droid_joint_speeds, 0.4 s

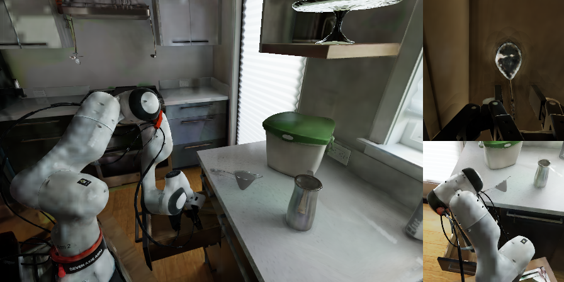R joints 31 50 -23 -143 -9 202 44, 445 -1 -281, 23 -18 -96, 34 94 -10, 37. Camera 2 -576 546, 61 66 -44, 73 -68 -1

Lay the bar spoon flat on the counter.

[-0.01, 0.05, 0.01, 0.02, 0.00, 0.02, 0.01, 0.58]
